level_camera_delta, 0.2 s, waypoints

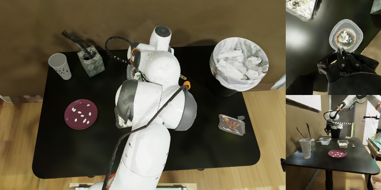R 46 1001 666, -12 99 9, -58 -15 80, 13. Camera 1137, 0 89 45, 100 0 0

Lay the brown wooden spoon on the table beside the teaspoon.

R542516543503551509500
